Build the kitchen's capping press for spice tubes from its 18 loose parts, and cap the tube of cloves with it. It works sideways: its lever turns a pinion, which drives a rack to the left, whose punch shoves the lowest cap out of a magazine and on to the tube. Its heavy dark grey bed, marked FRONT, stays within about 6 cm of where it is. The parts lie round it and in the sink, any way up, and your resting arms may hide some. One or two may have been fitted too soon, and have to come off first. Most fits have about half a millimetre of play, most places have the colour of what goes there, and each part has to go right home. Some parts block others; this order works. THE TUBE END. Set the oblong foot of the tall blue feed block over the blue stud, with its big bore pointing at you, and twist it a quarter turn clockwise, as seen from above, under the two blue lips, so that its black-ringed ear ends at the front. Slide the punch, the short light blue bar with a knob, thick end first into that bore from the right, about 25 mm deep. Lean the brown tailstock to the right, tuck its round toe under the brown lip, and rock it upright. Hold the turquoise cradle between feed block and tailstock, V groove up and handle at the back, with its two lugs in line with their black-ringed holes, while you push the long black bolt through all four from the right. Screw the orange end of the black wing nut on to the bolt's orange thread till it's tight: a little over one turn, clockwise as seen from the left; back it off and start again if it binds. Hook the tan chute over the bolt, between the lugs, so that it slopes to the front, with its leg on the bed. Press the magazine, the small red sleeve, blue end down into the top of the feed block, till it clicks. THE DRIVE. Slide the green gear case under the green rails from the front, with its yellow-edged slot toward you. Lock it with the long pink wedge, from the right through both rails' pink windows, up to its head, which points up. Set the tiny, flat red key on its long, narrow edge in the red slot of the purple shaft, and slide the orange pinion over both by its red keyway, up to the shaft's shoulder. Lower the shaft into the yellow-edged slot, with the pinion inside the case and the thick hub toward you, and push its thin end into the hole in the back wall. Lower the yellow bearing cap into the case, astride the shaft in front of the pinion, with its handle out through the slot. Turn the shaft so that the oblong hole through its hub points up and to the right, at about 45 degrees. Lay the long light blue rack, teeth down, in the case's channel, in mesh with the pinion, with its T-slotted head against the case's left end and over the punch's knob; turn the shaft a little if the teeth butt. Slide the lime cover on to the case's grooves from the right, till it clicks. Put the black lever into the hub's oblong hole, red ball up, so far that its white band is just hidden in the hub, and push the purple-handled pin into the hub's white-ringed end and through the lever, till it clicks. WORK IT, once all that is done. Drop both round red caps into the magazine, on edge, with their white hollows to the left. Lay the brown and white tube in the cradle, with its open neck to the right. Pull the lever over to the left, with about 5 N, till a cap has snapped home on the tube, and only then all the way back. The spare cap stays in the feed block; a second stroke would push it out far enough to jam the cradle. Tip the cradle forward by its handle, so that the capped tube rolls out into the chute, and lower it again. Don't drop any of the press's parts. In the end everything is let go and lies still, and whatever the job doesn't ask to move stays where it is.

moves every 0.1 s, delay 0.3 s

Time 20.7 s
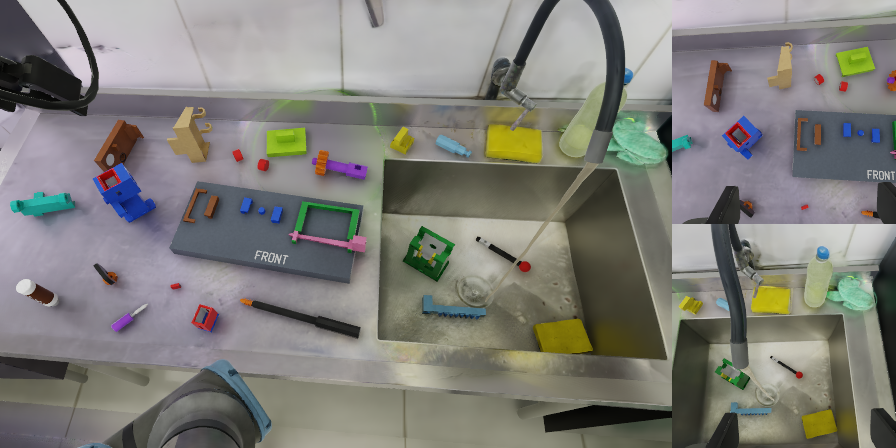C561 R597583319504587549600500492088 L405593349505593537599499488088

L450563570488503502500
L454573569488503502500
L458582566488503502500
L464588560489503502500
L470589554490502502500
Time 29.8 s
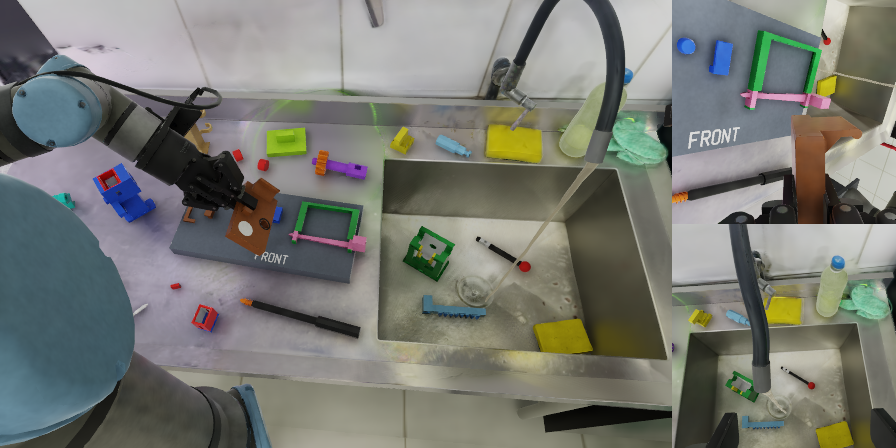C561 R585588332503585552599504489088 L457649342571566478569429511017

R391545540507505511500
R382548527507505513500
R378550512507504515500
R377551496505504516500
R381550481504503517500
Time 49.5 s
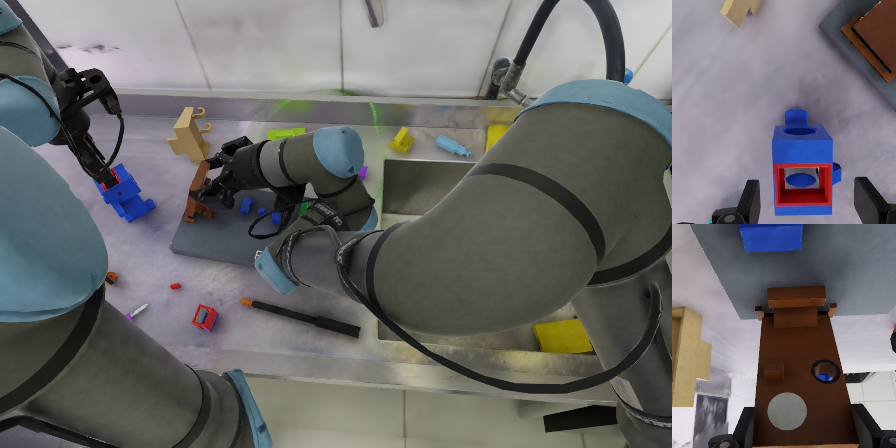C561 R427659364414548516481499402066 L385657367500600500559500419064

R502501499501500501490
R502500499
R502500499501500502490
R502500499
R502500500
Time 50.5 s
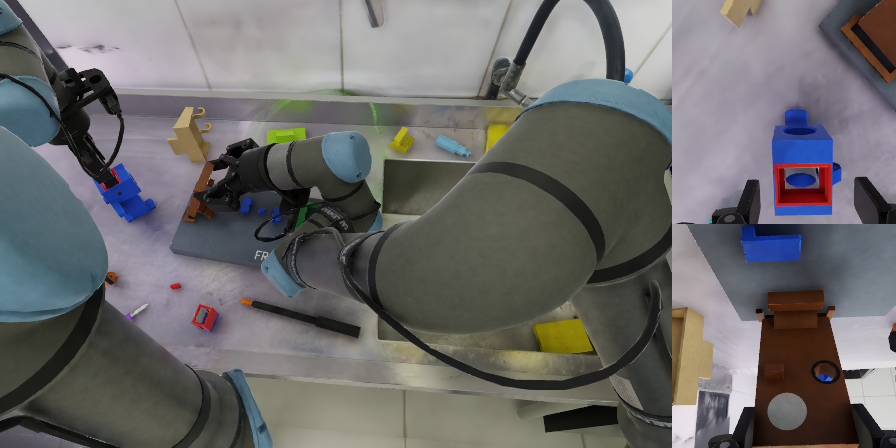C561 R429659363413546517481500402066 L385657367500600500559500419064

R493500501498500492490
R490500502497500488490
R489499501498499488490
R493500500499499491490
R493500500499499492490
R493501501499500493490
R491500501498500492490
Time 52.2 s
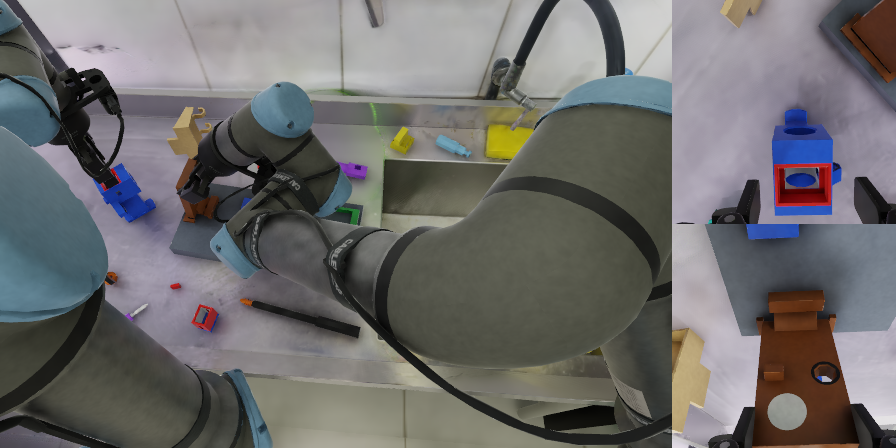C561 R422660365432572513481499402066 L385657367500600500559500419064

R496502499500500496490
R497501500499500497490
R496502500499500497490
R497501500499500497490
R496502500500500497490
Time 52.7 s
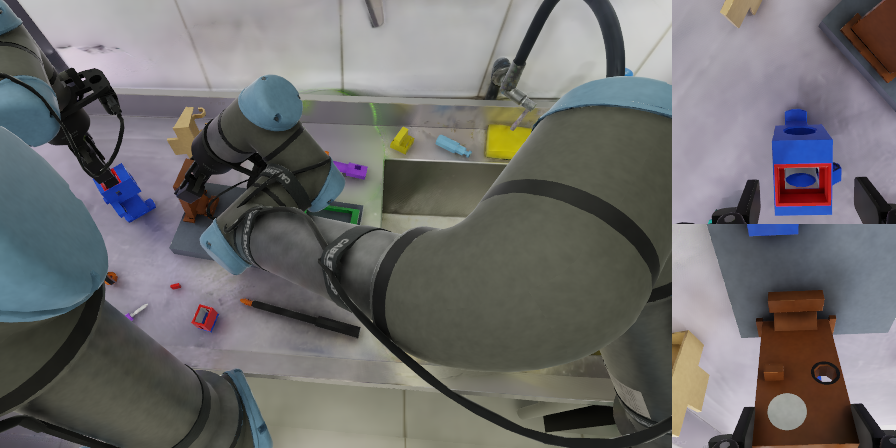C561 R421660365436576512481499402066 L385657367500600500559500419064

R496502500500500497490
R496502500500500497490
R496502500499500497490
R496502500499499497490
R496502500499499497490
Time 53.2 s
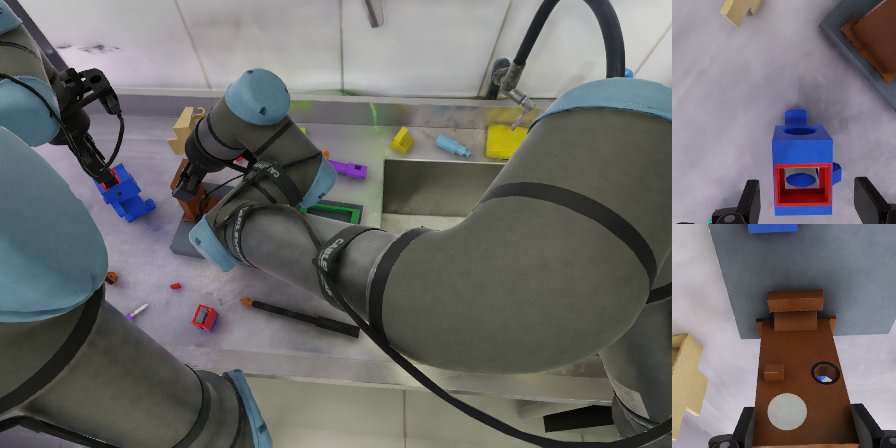C561 R420660365439578512481499402066 L385657367500600500559500419064

R497502500
R498501500
hold
R498501500
hold
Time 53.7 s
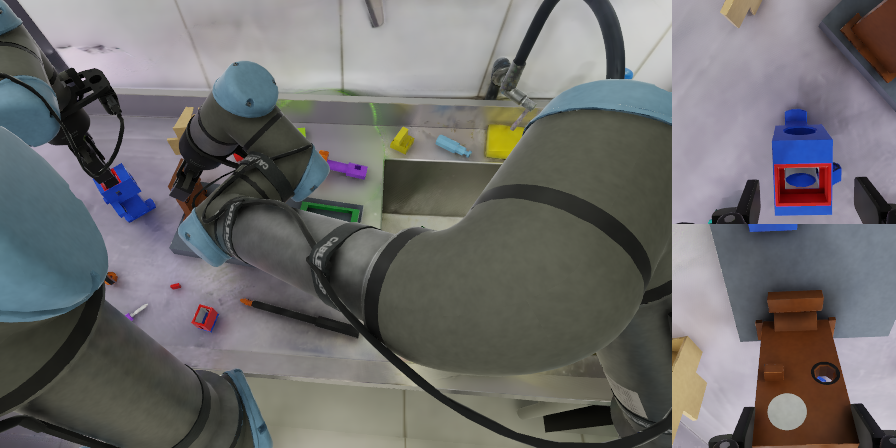C561 R419660365442581510481499402066 L385657367500600500559500419064

hold
hold
hold
R500501499500500500514
R500501499500500500514
R500501500500500500514
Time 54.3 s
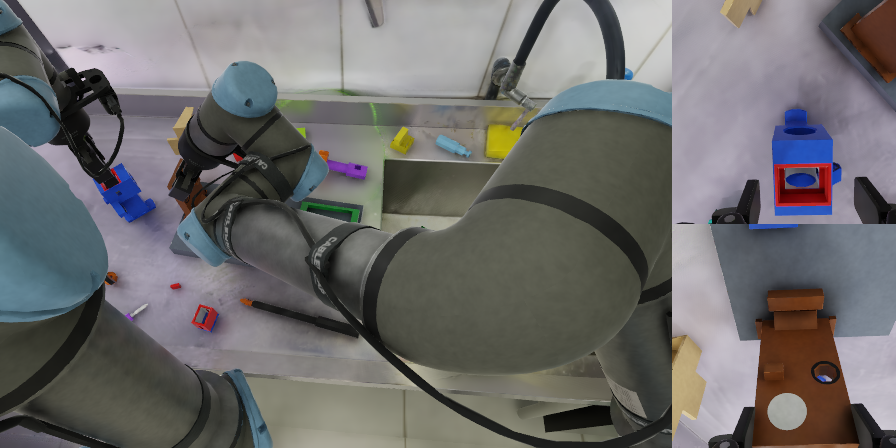C561 R419660365442581510481499402066 L385657367500600500559500419064

R501501500500500500508
hold
hold
hold
hold
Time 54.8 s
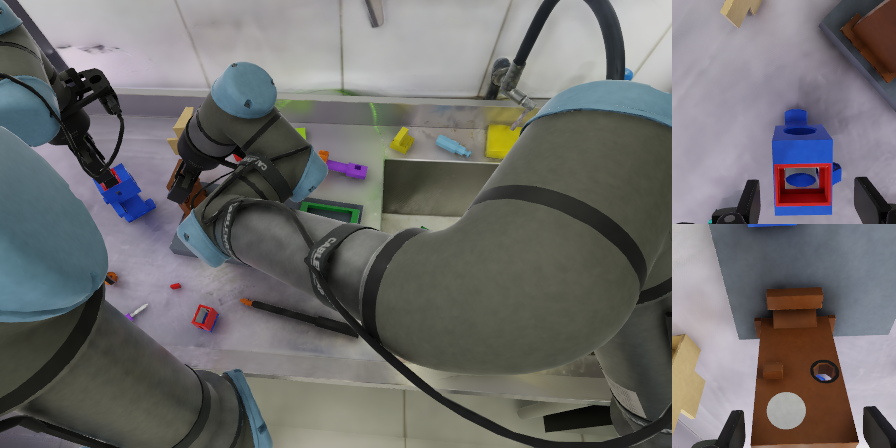C561 R418660365442581510481499402080 L385657367500600500559500419064

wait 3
R504495499
R507490499
R508488499
R508487499
R509487498
R508487498
R504492499
R501496500
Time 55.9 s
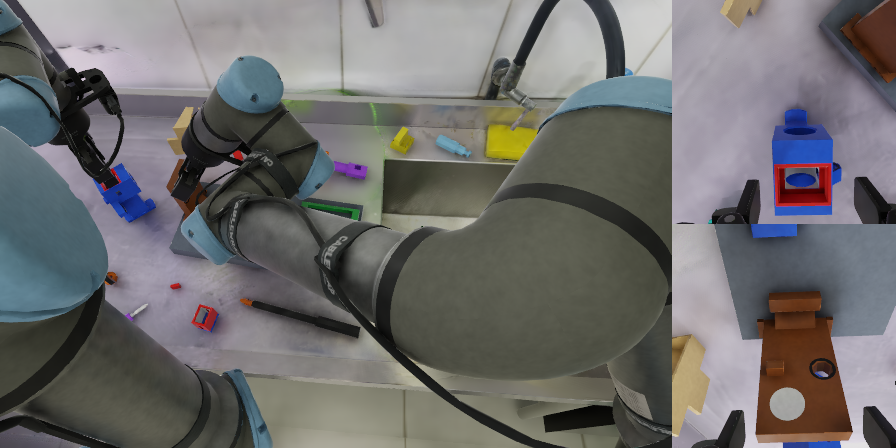C561 R422657365442581510481499402080 L385657367500600500559500419064

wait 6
R501499499
R503500497502497499500
R506501493504494497500
R510502489507490496500
R513502485509487495500
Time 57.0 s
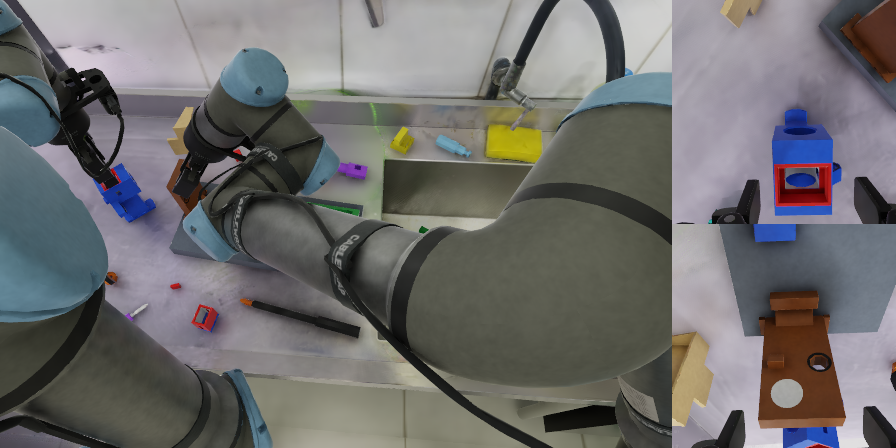C561 R423654364442581510482500402080 L385657367500600500559500419064

R516502482511483494500
R518502480512481493500
R522503477512479492500
R524504476513477492500
R526504475513475492500
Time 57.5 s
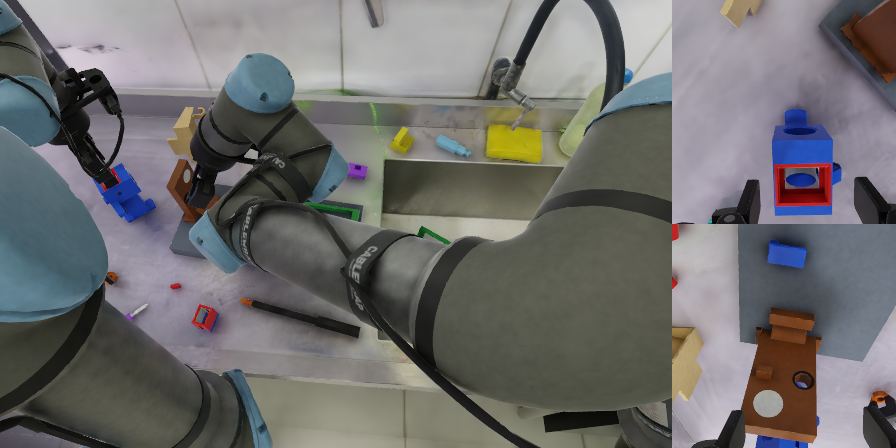C561 R428655359446583510501512401080 L385657367500600500559500419064

R527505474514474492500
R528505473514474492500
R529506473513474492500
R529506474512474492500
R529506475511474492500
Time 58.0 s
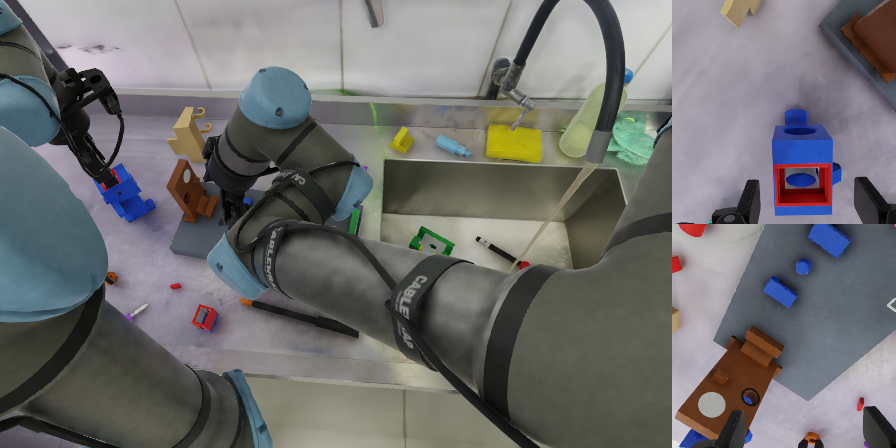C561 R441656347454588509543531415080 L385657367500600500559500419064

R527506476511475493500
R526506478510477494500
R524507480509479495500
R521506483507482495500
R517505486505485496500
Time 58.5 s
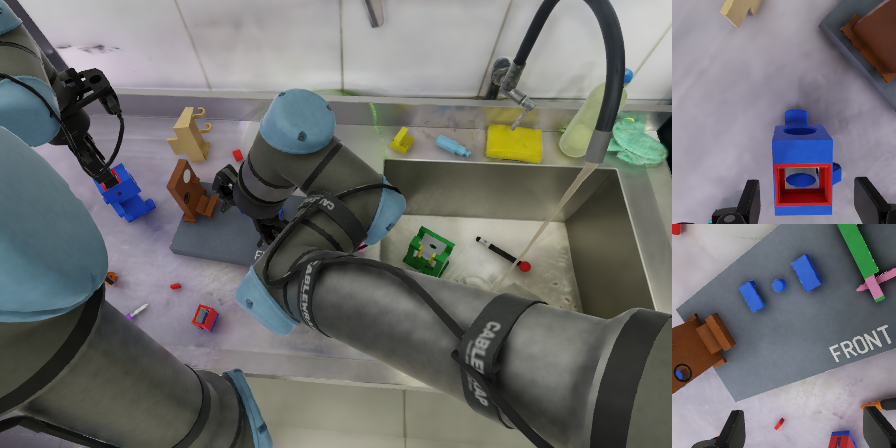C561 R454659336461592508575537445080 L385657367500600500559500419064

R512504489504489497500
R508503493502493498500
R503502496501497499500
hold
hold
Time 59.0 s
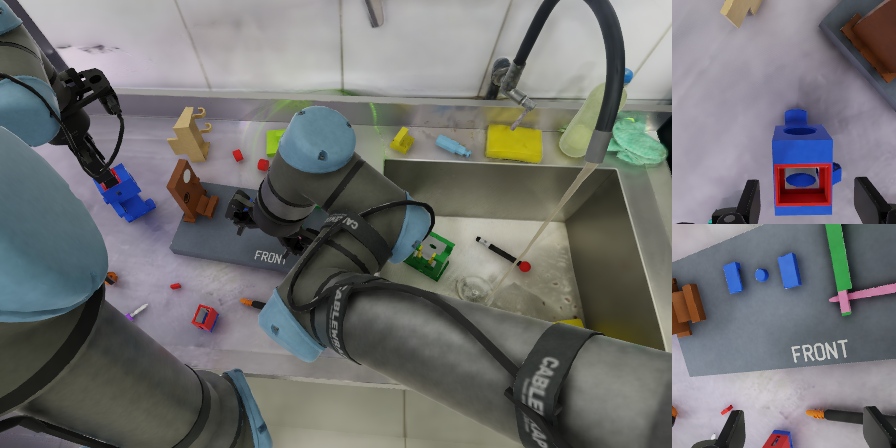C561 R461660330464593507587536466080 L385657367500600500559500419064

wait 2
R501501499501499499500
R503502498502497499500
R506504495503493498500
R509506492503489497500
R511507489505484496500
R514508486506481495500
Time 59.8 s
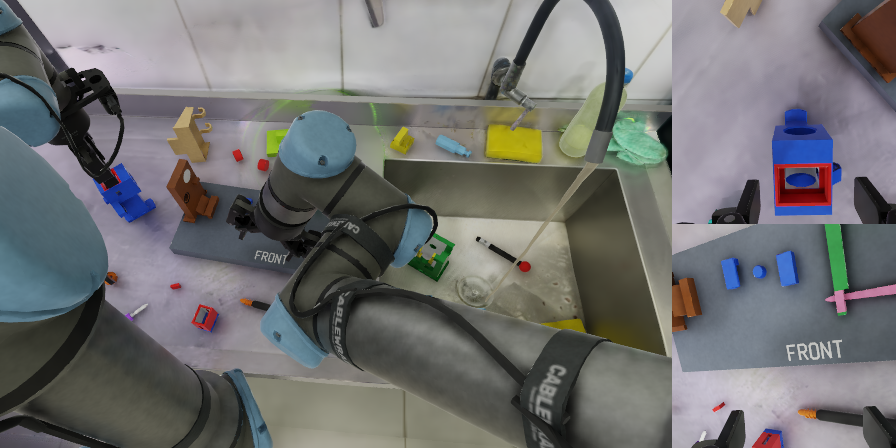C561 R462661329465593507589536470080 L385657367500600500559500419064

R517509484507478495500
R519510483507476494500
R521512482507474494500
R523512480508472494500
R525513479508471494500
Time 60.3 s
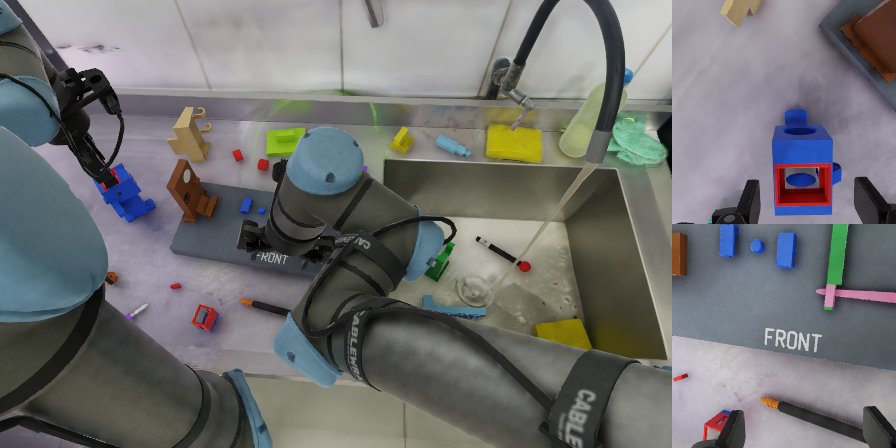C561 R468665323470595506595530501080 L385657367500600500559500419064

R525513479507469493500
R526513480507469493500
R526513480506469493500
R527513480506469494500
R526512481505470494500
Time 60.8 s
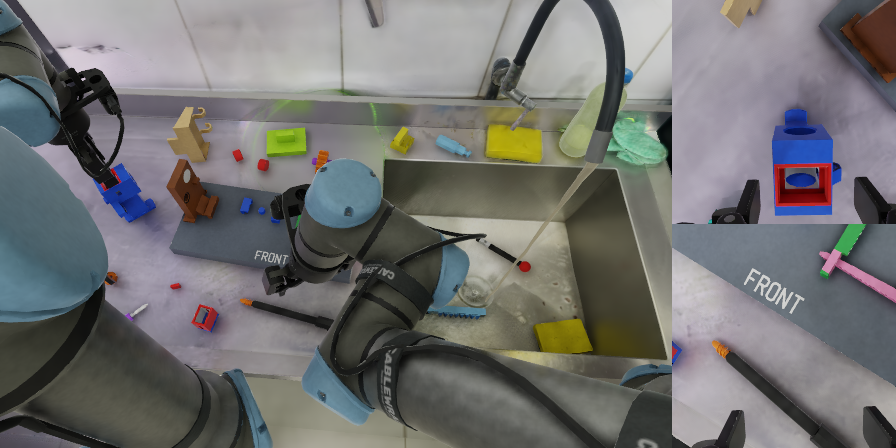C561 R479671314477597505586518547080 L385657367500600500559500419064

R526512482505471494500
R524511484504473494500
R522510486503475495500
R520509487502477496500
R518508489502481496500
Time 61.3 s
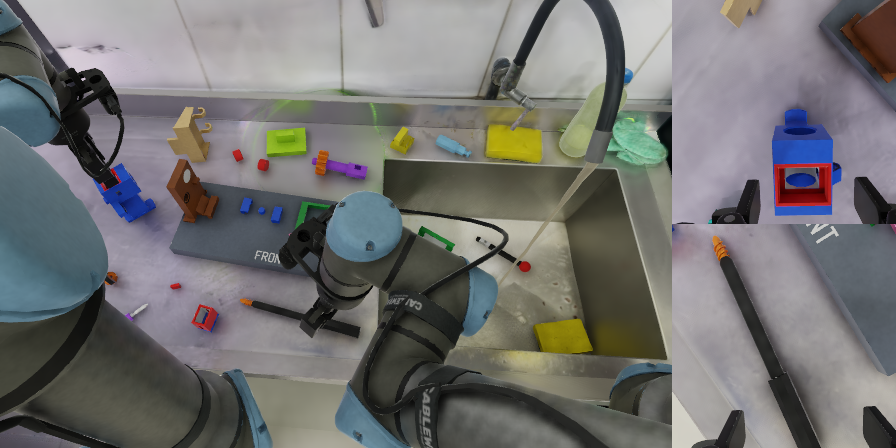C561 R491676305484599504557505582080 L385657367500600500559500419064

R514507491502484497500
R511504494501489497500
R507503496500493499500
R503501498500497499500
hold
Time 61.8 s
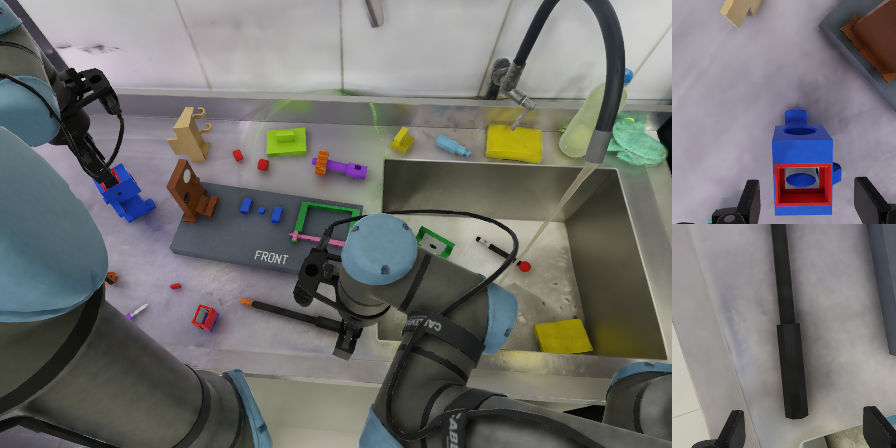C561 R498679301489599503533501594080 L385657367500600500559500419064

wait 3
L499506501
L499512501
L499511501
L500511499
L500511500
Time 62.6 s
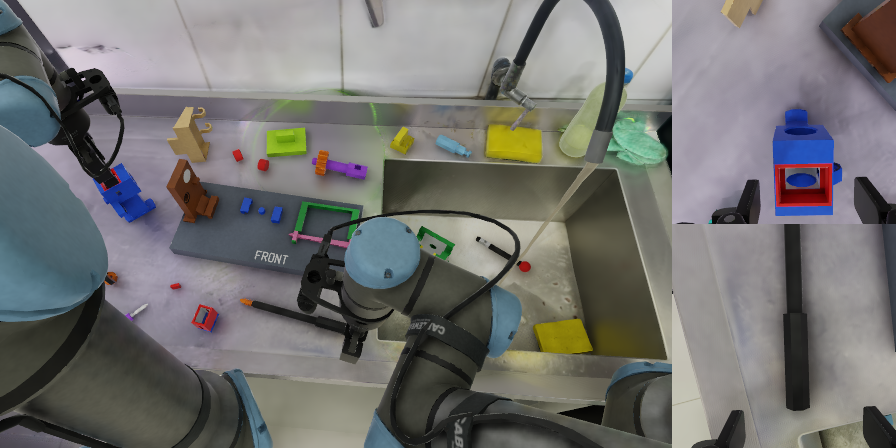C561 R499680300489599503529500596080 L385658367500600500559500419064

L500514500
L500512500
L500509499
L500508499
L500508500
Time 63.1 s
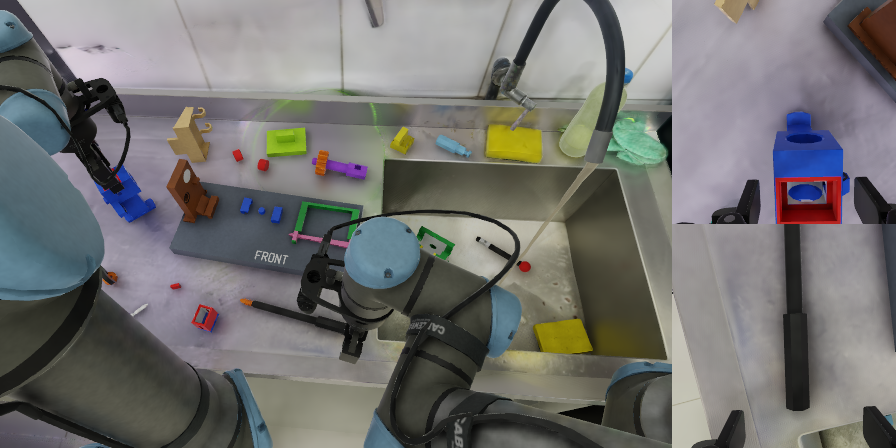C561 R499680300489599503529500596080 L385662367500600500559500419064

L500507500
L500505500
L500504499
L500504499
L500505499
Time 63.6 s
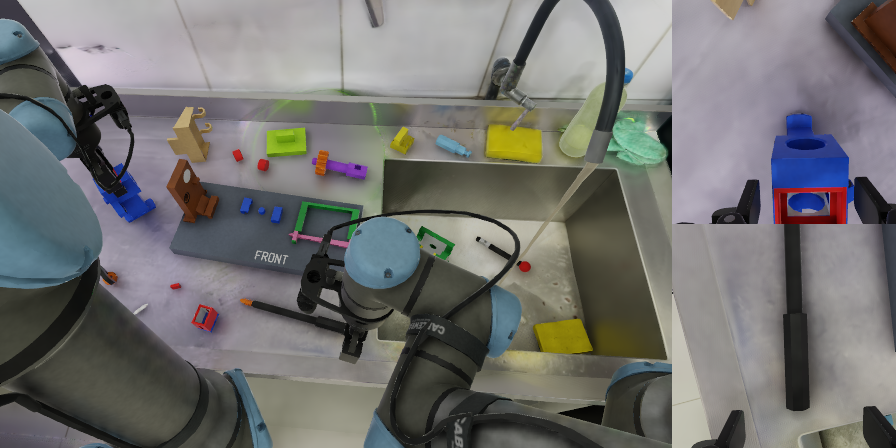C561 R499680300489599503529500596080 L385665367500600500559500419064

L500503500499500499460
L500503500499500499460
L500501500500500500460
L499501500500500500460
L499501500500500500460
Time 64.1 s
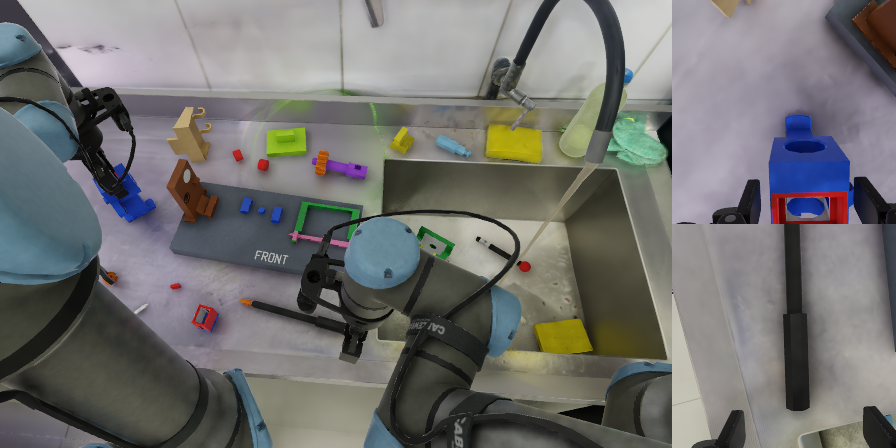C561 R499680300489599503529500596080 L385666367501600499559499419047

L500501499500500500460
L499501500500500500460
L500501499
hold
hold
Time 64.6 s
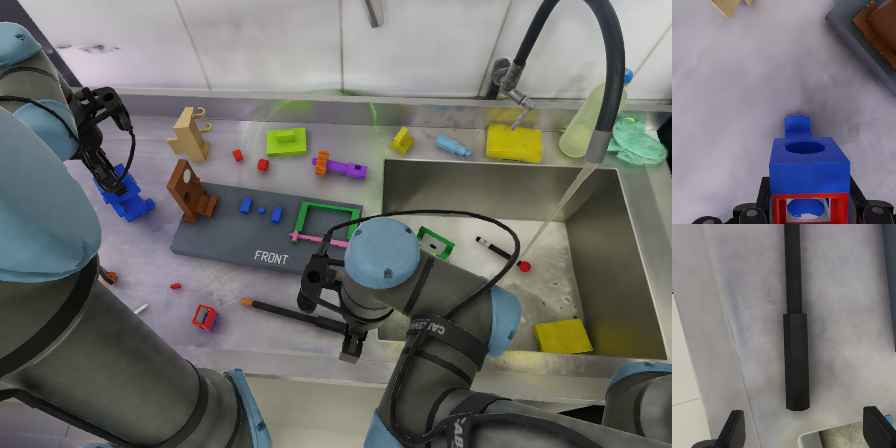C561 R499680300489599503529500596080 L385666367500600500559500419045

hold
L500495499
L500490499
L499484500
L499483501
L499488501
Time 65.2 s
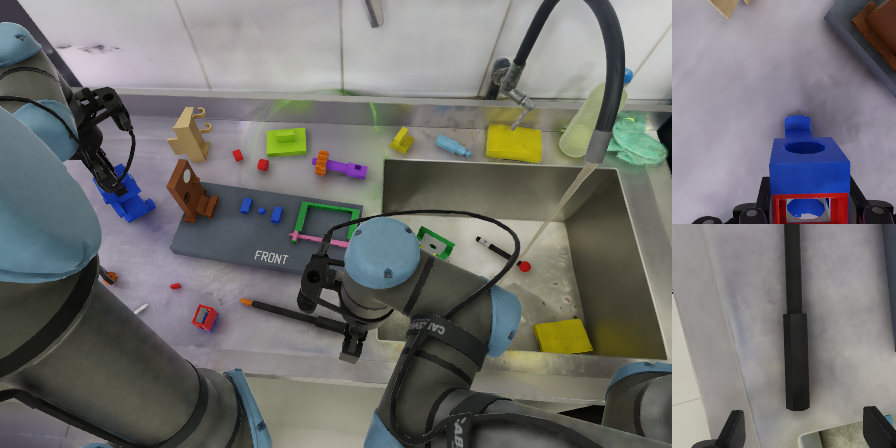C561 R499680300489599503529500596080 L385665367501600499559499419045

L499494501
L499498501
L499498501
hold
hold
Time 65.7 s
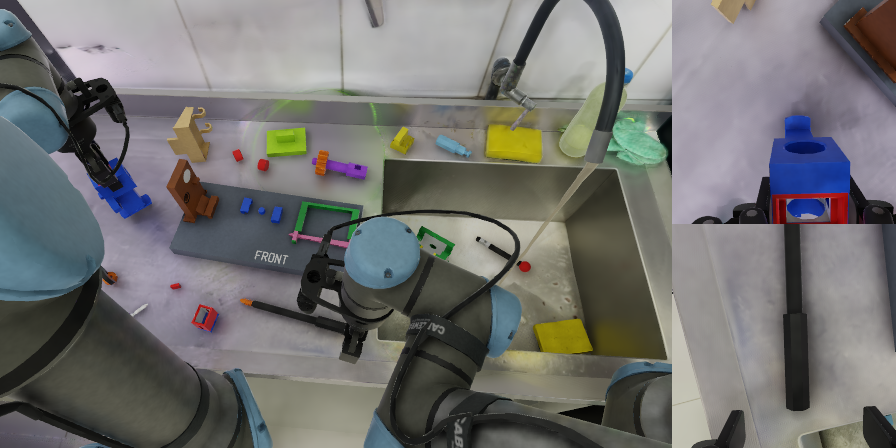C561 R499680300489599503529500596080 L385661367500600499559499419045

L507492495500498500490
L526477478500493500490
L551460455500486500490
L568452434500481500490
L571456426500479500490
L561468430500481500490
L541481451500487500490
L519493476500494500490
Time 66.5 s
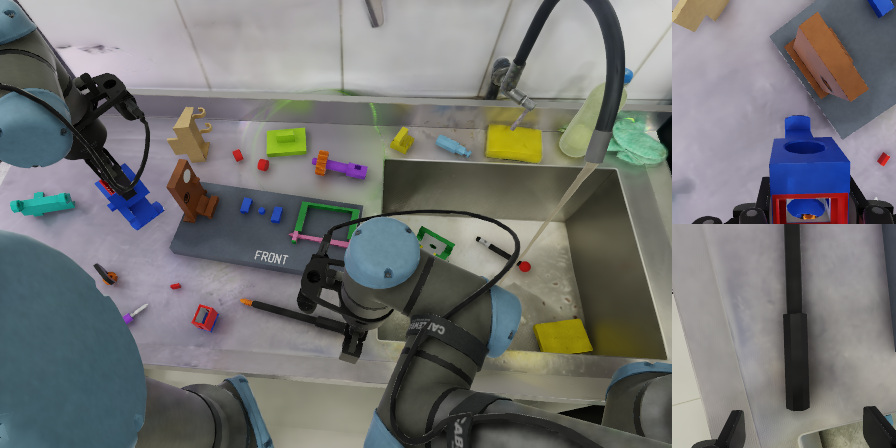C561 R499680300489599503529500596080 L406645347501600500575499434045

L505499494
hold
hold
hold
L503501502
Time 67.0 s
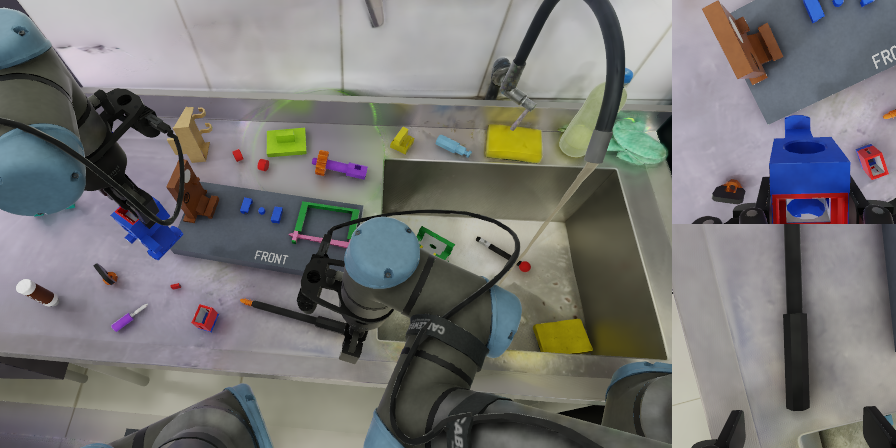C561 R499680300489599503529500596080 L416641334500600500582499443045

L508503508500497500490
L515505516500494500490
L522506526500490500490
L530508531500488500490
L537511535500486500490
L543514536500485500490
L547517535500485500490
L549518532500486500490
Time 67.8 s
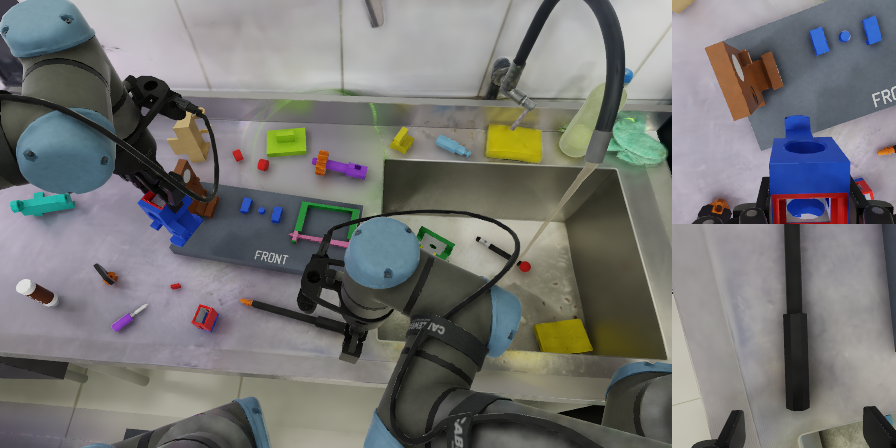C561 R499680300489599503529500596080 L426644345501600500589499455045

L548518527500487500490
L543516522500489500490
L534513516500491500490
L522508510500494500490
L510503505
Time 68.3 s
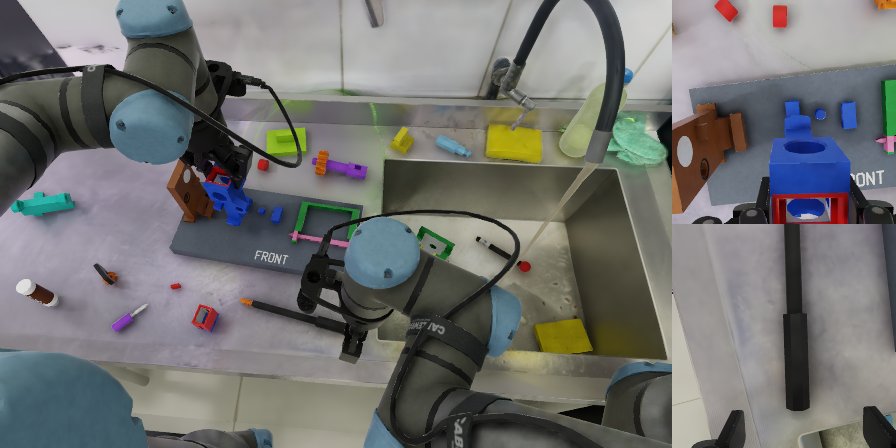C561 R499680300489599503529500596080 L446651357501600499597499474045

L503500502
hold
hold
hold
hold
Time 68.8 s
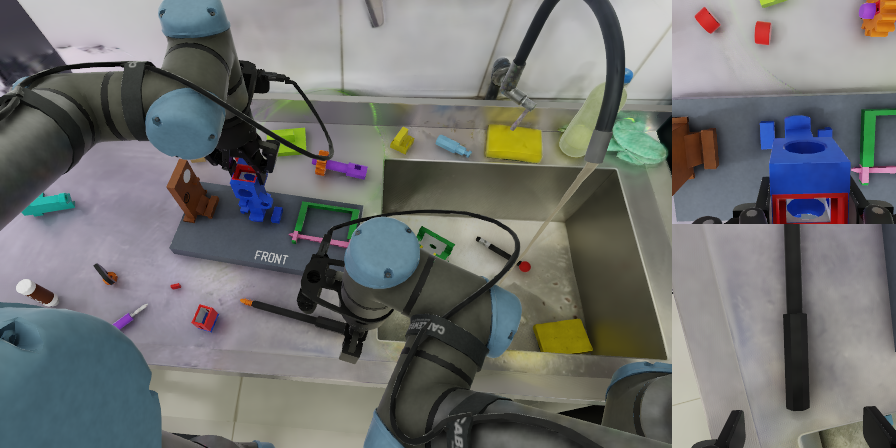C561 R499680300489599503529500596080 L453654361501600499598499481045

L500502500
L500504500
L499506500500501500490
L499505500
L499505500
L499504500
L499504500
L499504499
L499505499
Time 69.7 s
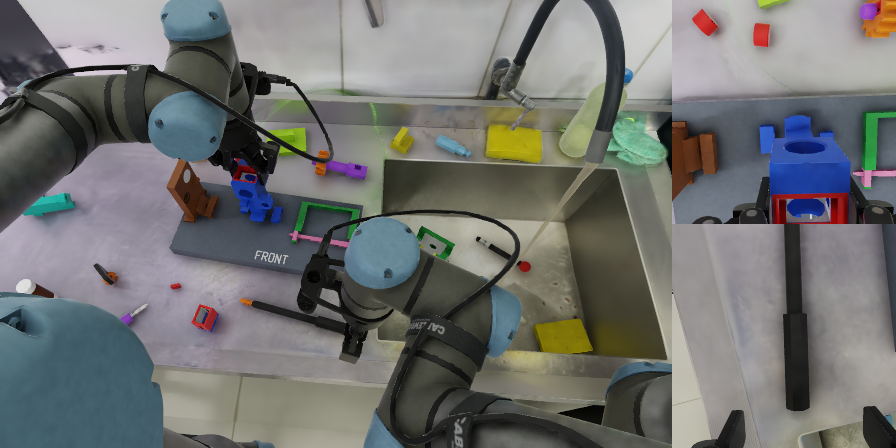C561 R499680300489599503529500596080 L453656361501600500598499480045

L499504499
L499504499
L499504499
L499504499
L499503499
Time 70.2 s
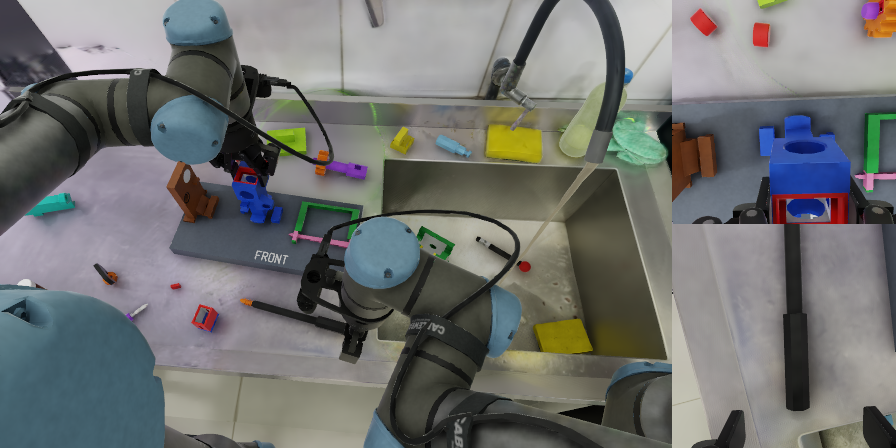C561 R499680300489599503529500596080 L453657361501600500598499480045

L499503499
L499503499
L499503499
L500503500
L500504500
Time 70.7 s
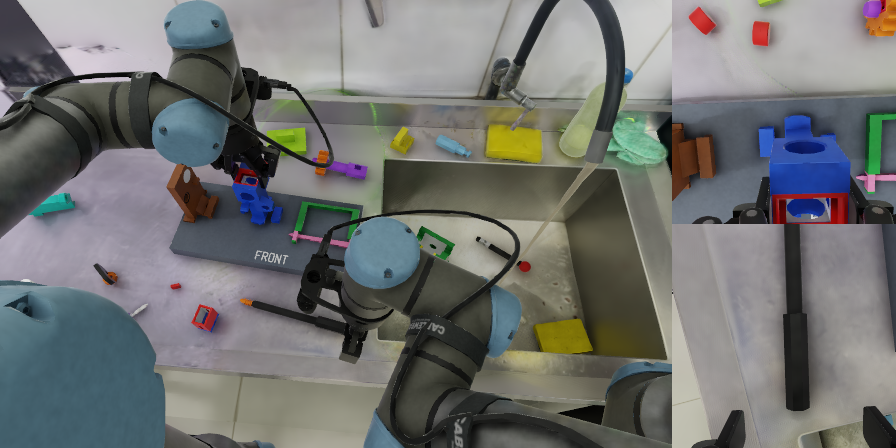C561 R499680300489599503529500596080 L453658361501600500598499480045

L500503500
hold
hold
hold
hold
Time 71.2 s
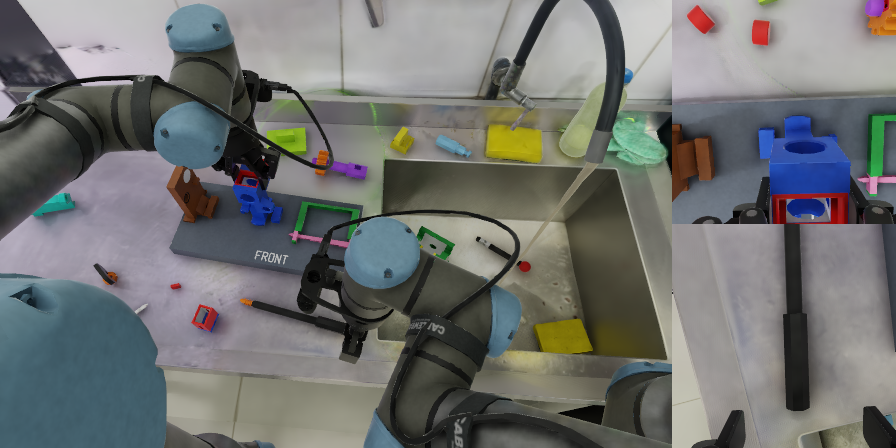C561 R499680300489599503529500596080 L453659361501600499598499480045

L500500499500507500490
L500500499500514499490
L500500499500521499490
L500500499500521500490
L500500499500522500490
L500500499500522500490
L500500499500523500490
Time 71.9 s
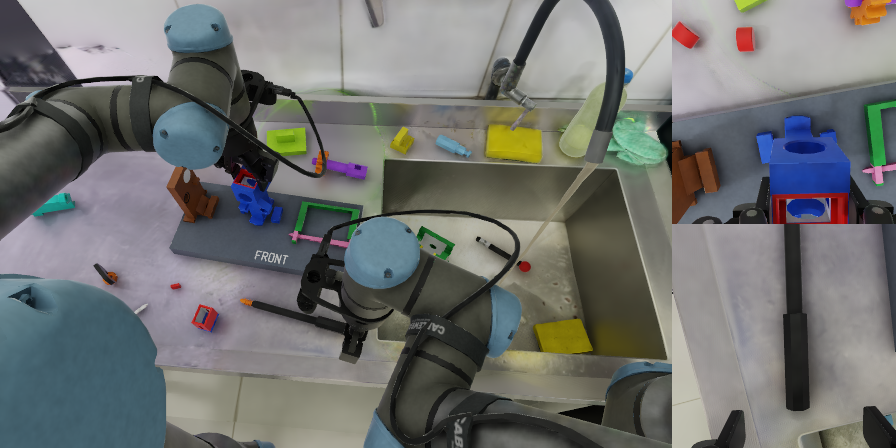C561 R499680300489599503529500596080 L453659361501600499592499460045

L500500499500522500490
L500500499500522500490
L500500500500522500490
L500500500500522500490
L500500499500522500490
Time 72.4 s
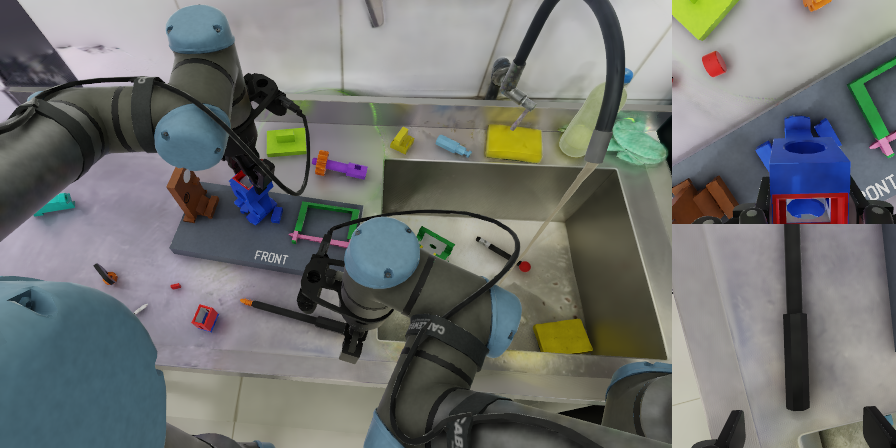C561 R499680300489599503529500596080 L453659361501600499572499431045

L500500499500522500490
L501500499500523500490
L501500500500523500490
L501500500500522500490
L500500500500522500490
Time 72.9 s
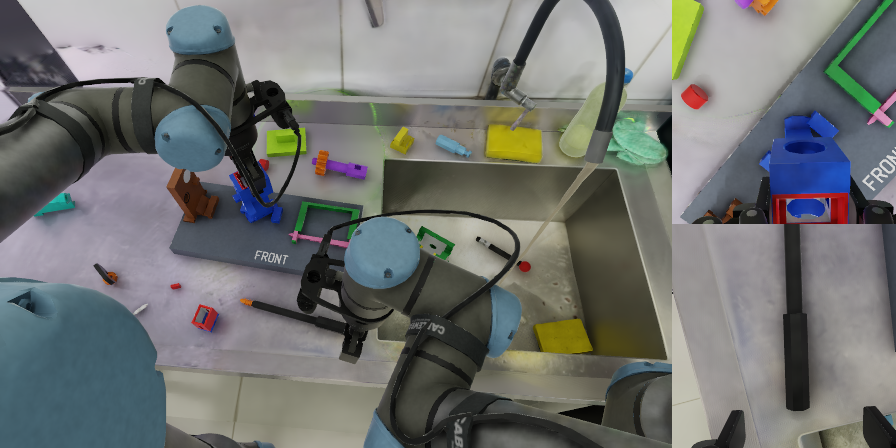C561 R499680300489599503529500596080 L453659361501600499548499412045

L500500499500522500490
L500500499500520500490
L500500499500517500490
L500500499500515500490
L501500499500514500490
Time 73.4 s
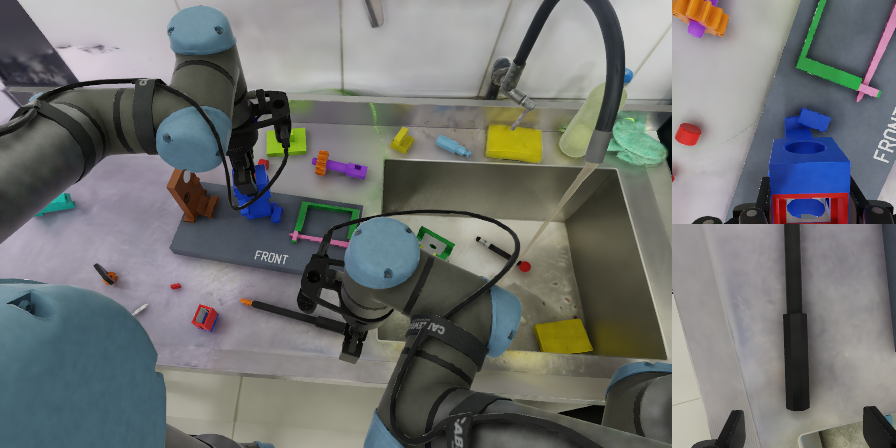C561 R499680300489599503529500596080 L453659361500600498515498401045

L501500499500511500490
L501500500500509500490
L500500500500507500490
L500500500500507500490
L500500500500506500490
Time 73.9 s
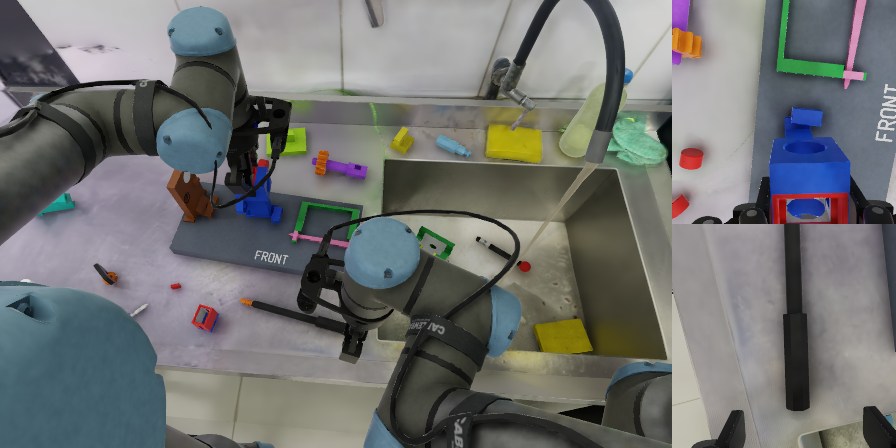C561 R499680300489599503529500596080 L453659361500600498493498400045

L500500499500507500490
L500500499500506500490
L500500499500506500490
L501500500500504500490
hold
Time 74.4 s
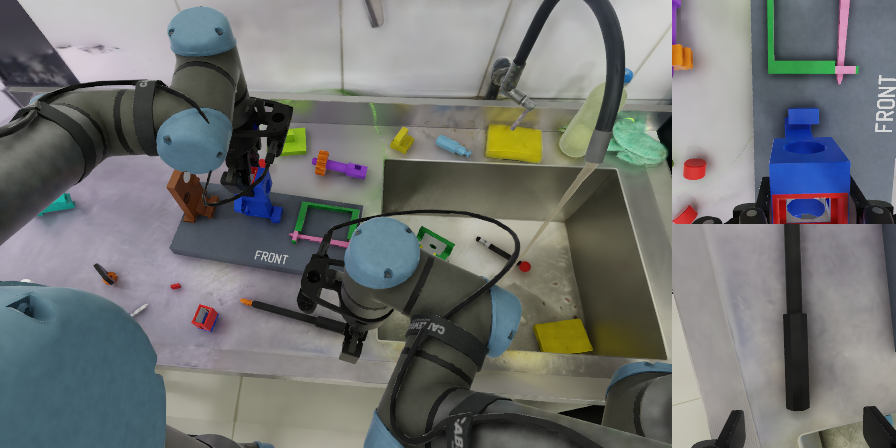C561 R499680300489599503529500596080 L453659361500600498481498402045

hold
hold
hold
L500500500500500499514
L500500500500500499514
